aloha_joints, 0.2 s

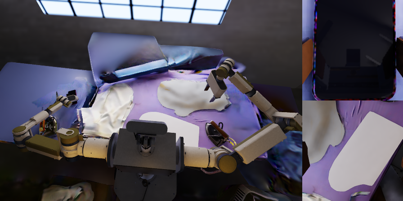R joints 28 39 -101 -67 -108 -54, 426 -381 406, -2 1 -100, -95 -30 2, 84. L joints 34 14 -84 -60 35 -50, 512 742 -10, 42 18 -89, 39 -92 1, 72. Camera -168 -22 1323, 49 2 -87, 8 -100 2
[0.595, 0.238, -1.472, -1.045, 0.615, -0.881, 0.86, 0.485, 0.674, -1.765, -1.164, -1.882, -0.948, 1.00]

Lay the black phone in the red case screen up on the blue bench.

[0.599, 0.241, -1.467, -1.045, 0.611, -0.881, 0.37, 0.484, 0.678, -1.762, -1.164, -1.886, -0.509, 1.00]
